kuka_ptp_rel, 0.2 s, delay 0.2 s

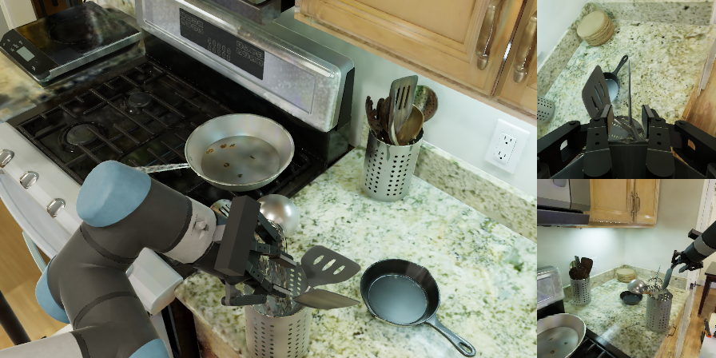R joints -194 -120 139 -152 -105 47, 398 -27 310, 57 -40 -72, -80 -47 -37, 34. Camera 60 -330 943, 51 50 -70, 69 -72 0

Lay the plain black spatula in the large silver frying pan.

PTP_REL {A1 0.02, A2 0.06, A3 0.01, A4 -0.05, A5 -0.01, A6 0.01}
GRIP(34.3)
